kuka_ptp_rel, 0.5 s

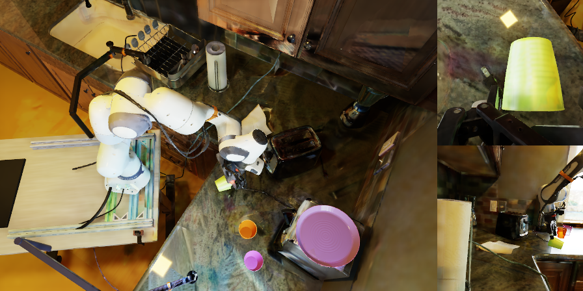R joints -5 11 -1 -127 -9 121 -19, 454 -79 67, -33 -10 -94, -31 95 1, 87. Camera 388 -532 1287, 2 46 -89, 100 -6 -1

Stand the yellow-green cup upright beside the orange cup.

PTP_REL {A1 0.16, A2 1.48, A3 -0.62, A4 -1.66, A5 -0.28, A6 3.19, A7 0.11}
GRIP(87.8)
